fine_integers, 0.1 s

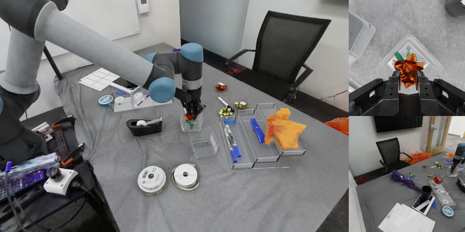R 649 -268 73, 0 0 -100, -15 99 0, 22. Camera 273 -731 613, 39 63 -67, 82 -57 -6
64898,-26753,7280,-2388,31310,-21,2161

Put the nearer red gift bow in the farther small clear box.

64873,-26611,6504,-2411,31363,51,5772
